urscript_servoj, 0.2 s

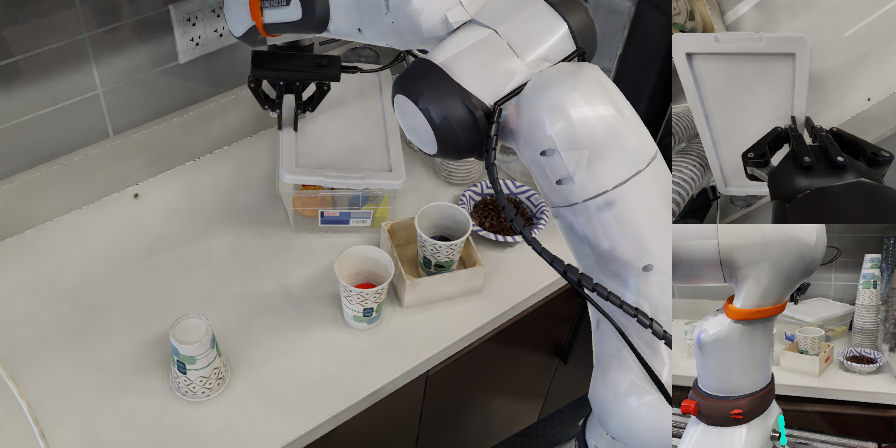R joints 16 45 -19 -77 20 118 21, 730 57 155, -3 8 -100, 48 88 6, 20. Camera -212 526 1021, 59 -35 -73, -51 -86 0
servoj([0.2786, 0.7875, -0.3378, -1.3454, 0.3518, 2.0565, 0.3694])
rq_move(197)

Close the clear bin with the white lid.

servoj([0.3088, 0.7832, -0.3447, -1.3620, 0.3399, 2.0608, 0.4040])
rq_move(255)
